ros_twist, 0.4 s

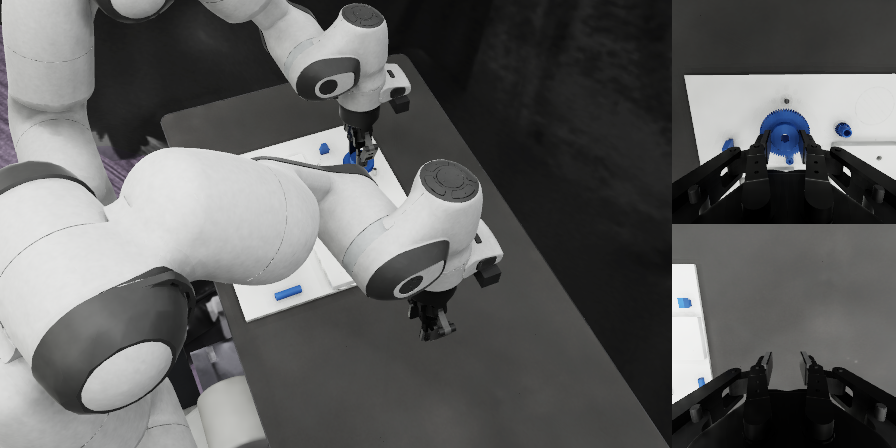R 415 -157 187, 0 0 -100, -5 -100 0, 32. L 511 269 84, 0 0 -100, -6 -100 0, 31. Camera 86 -585 1140, 24 54 -80, 91 -41 0

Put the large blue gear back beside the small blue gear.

right_twist: {linear: {x: 0.000, y: 0.000, z: 0.000}, angular: {x: 0.00, y: 0.00, z: 0.00}}
right_gripper: {position: 0.032}
left_twist: {linear: {x: 0.026, y: -0.209, z: -0.009}, angular: {x: 0.00, y: 0.00, z: 0.00}}
left_gripper: {position: 0.000}
